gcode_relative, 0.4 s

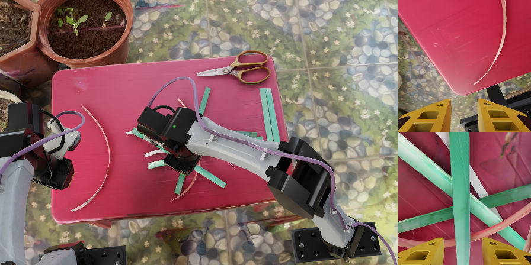R 230 32 51, -1 -3 -100, 79 -61 1, 28. L 201 326 132, 0 0 -100, -42 -91 0, 18. Camera 0 27 1013, 30 -3 -95, -9 -100 0

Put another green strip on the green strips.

T1 G91 G1 X0.0 Y0.1 Z-11.0 A0.0 B0.0 C0.0 S29.4
T2 G91 G1 X0.0 Y0.0 Z0.0 A0.0 B0.0 C0.0 S18.4
